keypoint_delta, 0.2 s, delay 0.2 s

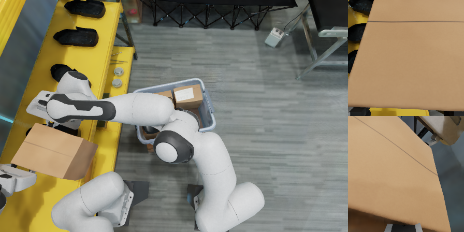R -536 789 236, -62 59 -52, -76 -61 21, 0. L -603 781 53, 10 92 38, 97 0 -25, 70. Camera 1120, 0 94 33, 100 0 0

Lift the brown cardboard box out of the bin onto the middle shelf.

R460514438494486491497482489 L477507451502494516491494509
